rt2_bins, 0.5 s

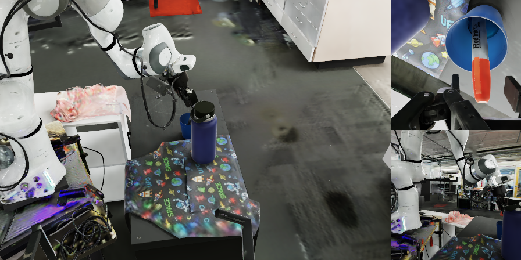R 568 -38 123, 29 -23 -93, 0 97 -24, 52. Camera 32 -977 952, 38 65 -66, 86 -51 -1

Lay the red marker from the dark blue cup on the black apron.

0 130 126 122 128 128 126 104
